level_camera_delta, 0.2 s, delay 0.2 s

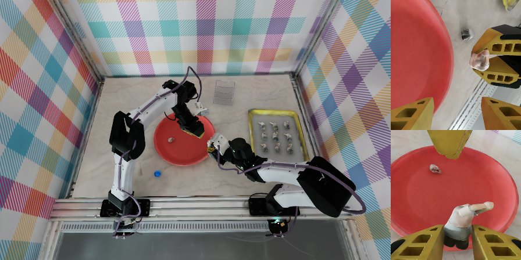R 53 843 407, -68 44 59, 60 -12 79, 23. L -12 799 444, 45 82 -36, 59 -57 -58, 43. Camera 946, -2 86 50, 100 2 0

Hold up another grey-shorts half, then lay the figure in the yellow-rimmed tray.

R643550449445516471477 L395561559555535543488
